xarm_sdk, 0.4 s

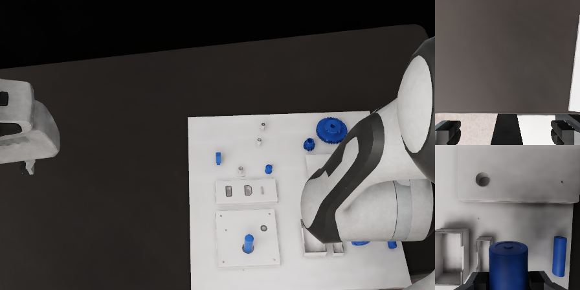R 279 -305 66, -6 0 -100, -9 -100 0, 32. L 330 244 308, -2 0 -100, -1 -100 0, 78. Camera -112 9 963, 55 -9 -83, -16 -99 0
right.set_servo_cartesian([279.3, -304.7, 66.2, 179.8, 3.4, -4.9])
right.set_gripper_position(350)
left.set_servo_cartesian([330.5, 243.6, 308.5, -179.8, 1.0, -0.4])
left.set_gripper_position(850)

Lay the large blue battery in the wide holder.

right.set_servo_cartesian([285.9, -260.1, 77.1, 179.7, 3.5, -5.7])
right.set_gripper_position(283)
